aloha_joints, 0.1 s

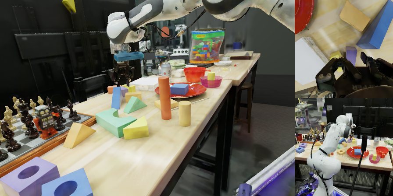R joints 14 50 10 -60 -9 112 22, 740 264 58, 5 1 -100, -2 100 1, 51. Camera -72 596 275, 82 -48 -32, -52 -85 -8
[0.240, 0.871, 0.179, -1.045, -0.159, 1.960, 0.385, 0.58]

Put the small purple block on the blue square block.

[0.240, 0.882, 0.177, -1.034, -0.171, 1.960, 0.407, 0.58]
